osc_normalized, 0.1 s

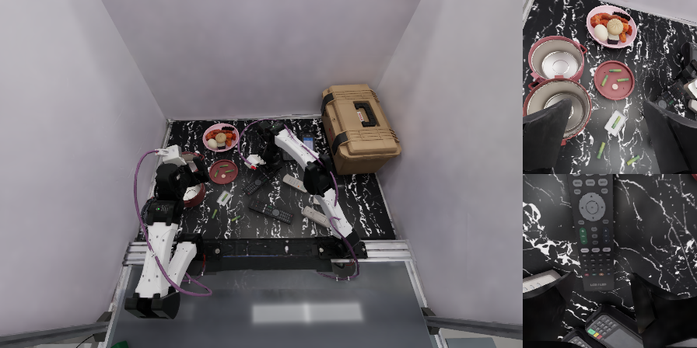R 374 -1 67, -22 30 -93, 76 65 3, 69. L 252 290 250, 93 -2 -37, 7 -97 22, 92. Camera -179 32 952, 50 0 -86, -1 -100 0

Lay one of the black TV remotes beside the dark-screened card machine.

[-0.005, -0.003, -0.017, -0.002, 0.002, 0.005, -0.48, 0.000, 0.000, 0.000, 0.000, 0.000, 0.000, -1.00]
